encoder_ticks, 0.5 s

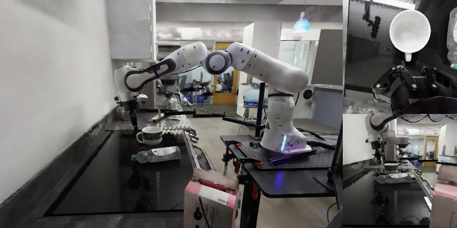R joints -13 62 2 -51 -5 104 -23, 727 -171 109, -17 -4 -98, -20 98 0, 39. Camera 563 832 442, -4 -97 -24, -100 4 0
1904,2753,2065,1469,1989,3231,1791,39

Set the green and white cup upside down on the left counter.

1902,2767,2061,1407,1990,3306,1792,40
